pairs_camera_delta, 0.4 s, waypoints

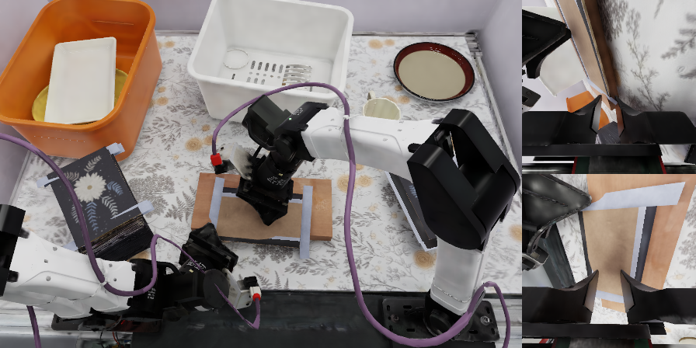R 11 74 781, -44 61 66, 11 -69 71, 40. L -103 123 783, 40 -38 84, -26 83 50, 26. Camera 775, -1 -48 -88

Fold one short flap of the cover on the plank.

R: position x=-2 y=+5 z=+12 rotation rx=+0.1 ry=-0.2 rz=+0.1 grip=+1 | L: position x=+0 y=-10 z=-20 rotation rx=+0.4 ry=-1.1 rz=+0.7 grip=+1
